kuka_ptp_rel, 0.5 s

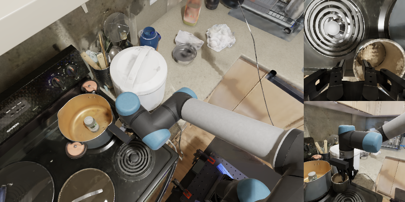R joints -187 -84 118 -124 -90 -98, 485 76 74, 1 0 -100, 100 2 1, 34. Camera 256 231 874, 30 -36 -88, -77 -64 0

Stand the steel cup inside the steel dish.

PTP_REL {A1 0.05, A2 0.15, A3 0.00, A4 -0.11, A5 0.00, A6 0.05}
GRIP(30.2)
